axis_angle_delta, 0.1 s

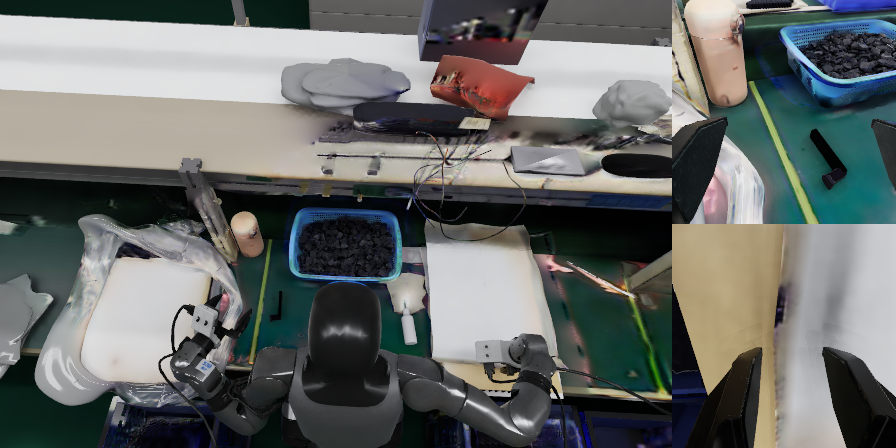R 98 -396 49, 1 0 -100, 100 0 1, 34. L 160 270 159, 89 -38 -26, -38 -92 7, 82. Camera -145 21 1074, 51 2 -86, 7 -100 2

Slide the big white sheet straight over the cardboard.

right position: -0.3 -0.1 -0.7; rotation: -0.47 0.78 0.41 0.7; gripper: 3.4
left position: 0.0 0.0 0.0; rotation: 0.31 -0.70 -0.64 0.1
